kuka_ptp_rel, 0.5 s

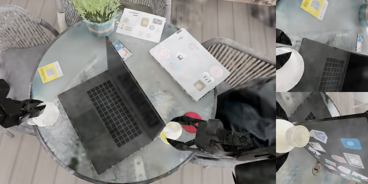R joints 27 -34 -16 -146 -9 38 68, 298 -150 103, 27 81 -53, 95 -31 0, 59. L joints 9 46 20 -131 9 66 -68, 395 314 83, 39 -55 -74, -73 -67 11, 12. Camera 148 0 855, 36 -5 -93, -2 -100 4

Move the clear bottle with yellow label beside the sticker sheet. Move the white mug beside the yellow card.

R: PTP_REL {A1 -0.02, A2 -0.01, A3 -0.04, A4 0.05, A5 0.00, A6 -0.13, A7 0.01}
R: GRIP(42.2)
L: PTP_REL {A1 -0.14, A2 0.15, A3 0.21, A4 0.08, A5 0.11, A6 -0.22, A7 -0.33}
L: GRIP(0.0)
